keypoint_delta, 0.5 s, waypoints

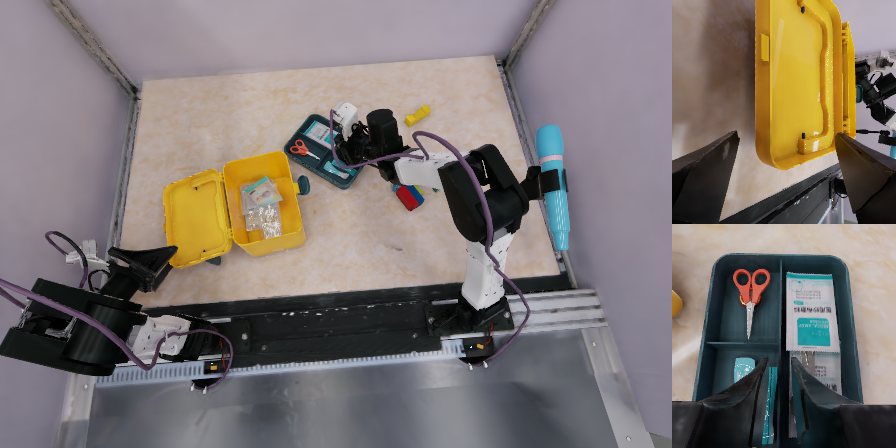R -10 789 498, -76 42 50, 55 -1 84, 23. L -394 745 190, 33 29 90, 45 -89 12, 89. Camera 840, -1 94 34, 100 2 0

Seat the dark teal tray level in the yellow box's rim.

R499514501505505502501506494 L500500500502496500498504499
